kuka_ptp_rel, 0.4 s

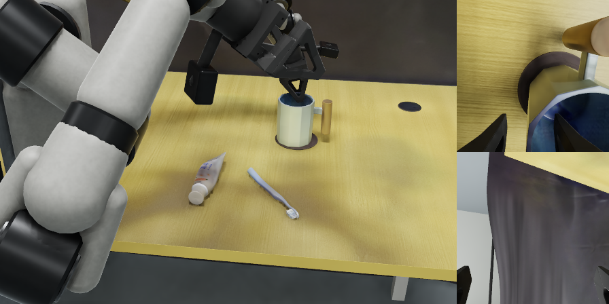R joints 43 73 122 -140 19 -69 -83, 275 -253 420, 78 0 -63, 0 100 -1, 89. L joints -50 25 -35 -59 23 65 -31, 581 254 103, 24 -12 -96, -42 -91 1, 34. Camera -72 -852 685, 34 80 -50, 92 -39 0

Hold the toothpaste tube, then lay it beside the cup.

R: PTP_REL {A1 -0.10, A2 -2.61, A3 -5.61, A4 2.13, A5 -3.98, A6 -0.47, A7 4.97}
L: PTP_REL {A1 -0.58, A2 4.47, A3 -0.39, A4 -7.27, A5 3.68, A6 3.98, A7 0.57}
L: GRIP(34.9)
